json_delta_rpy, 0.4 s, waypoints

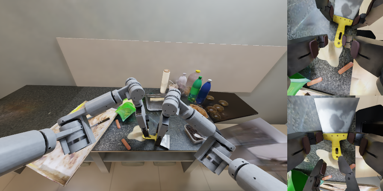R 480 -133 28, 3 7 -100, -96 26 -1, 79. L 510 -51 68, 1 -24 -97, -100 -1 -1, 62. Base. Camera 61 1 760, 80 -2 -60, 0 -100 4

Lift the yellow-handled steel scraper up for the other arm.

{"right": {"position": {"x": 25.3, "y": 4.3, "z": 2.4}, "rotation": {"roll": 0.5, "pitch": 0.5, "yaw": 7.7}, "grip": 0.77}, "left": {"grip": 0.63}}
